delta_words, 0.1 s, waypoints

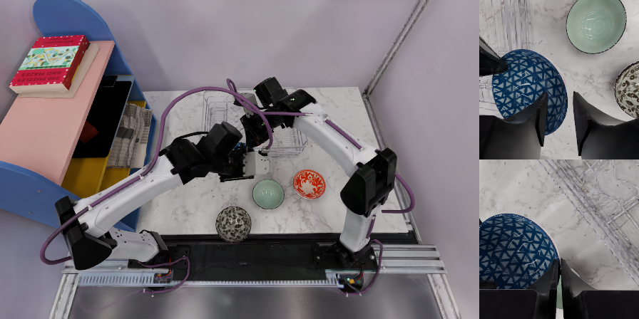R 11 656 434, -60 78 15, 61 32 73, 4. L -15 637 333, 57 77 27, 1 33 -94, 29. Camera 858, -2 87 50, 100 3 0

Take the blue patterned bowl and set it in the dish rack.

R right 4 up 19 away 6 tipaway 0 close 4 L left 47 up 38 near 16 tipnear 1 ccw 1 tipleft 1 open 1
